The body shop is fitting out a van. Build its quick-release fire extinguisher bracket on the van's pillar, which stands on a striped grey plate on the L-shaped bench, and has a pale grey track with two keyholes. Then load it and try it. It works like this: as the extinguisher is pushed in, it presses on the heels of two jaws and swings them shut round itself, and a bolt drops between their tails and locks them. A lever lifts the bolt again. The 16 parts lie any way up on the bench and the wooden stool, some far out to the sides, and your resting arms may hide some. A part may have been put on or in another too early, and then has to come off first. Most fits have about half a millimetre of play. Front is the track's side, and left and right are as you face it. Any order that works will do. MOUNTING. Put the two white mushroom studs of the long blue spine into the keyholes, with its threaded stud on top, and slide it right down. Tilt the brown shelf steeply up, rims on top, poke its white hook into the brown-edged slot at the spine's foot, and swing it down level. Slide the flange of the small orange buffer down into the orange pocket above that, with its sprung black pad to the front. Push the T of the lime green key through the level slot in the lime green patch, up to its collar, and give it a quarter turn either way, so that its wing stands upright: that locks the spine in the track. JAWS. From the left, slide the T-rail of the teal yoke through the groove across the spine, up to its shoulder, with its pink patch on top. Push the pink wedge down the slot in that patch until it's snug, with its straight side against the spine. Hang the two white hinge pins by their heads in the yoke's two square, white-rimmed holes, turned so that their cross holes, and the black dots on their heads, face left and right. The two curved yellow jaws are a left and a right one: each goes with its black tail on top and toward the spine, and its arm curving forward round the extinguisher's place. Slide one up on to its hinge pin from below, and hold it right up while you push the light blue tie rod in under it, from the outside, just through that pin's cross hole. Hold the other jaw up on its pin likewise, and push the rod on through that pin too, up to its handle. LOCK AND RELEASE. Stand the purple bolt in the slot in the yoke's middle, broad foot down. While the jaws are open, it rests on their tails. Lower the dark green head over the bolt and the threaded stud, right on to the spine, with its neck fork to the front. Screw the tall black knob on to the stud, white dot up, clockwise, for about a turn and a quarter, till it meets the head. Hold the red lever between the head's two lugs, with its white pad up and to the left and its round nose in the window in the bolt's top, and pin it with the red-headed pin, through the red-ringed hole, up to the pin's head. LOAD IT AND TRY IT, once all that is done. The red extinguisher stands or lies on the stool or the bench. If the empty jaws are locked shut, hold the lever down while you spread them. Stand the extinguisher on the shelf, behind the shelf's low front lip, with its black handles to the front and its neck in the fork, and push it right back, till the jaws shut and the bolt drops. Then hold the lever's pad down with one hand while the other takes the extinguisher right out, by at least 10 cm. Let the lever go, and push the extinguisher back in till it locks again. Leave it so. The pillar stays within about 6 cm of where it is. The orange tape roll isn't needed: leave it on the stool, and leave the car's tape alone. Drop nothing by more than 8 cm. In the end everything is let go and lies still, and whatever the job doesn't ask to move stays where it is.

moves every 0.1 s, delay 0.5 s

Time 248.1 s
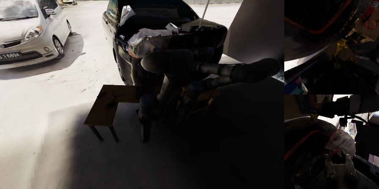C546 R585621521423532555456411489042 L545670504522594524581496442009

L483462499500494500492
L493484499
hold
hold
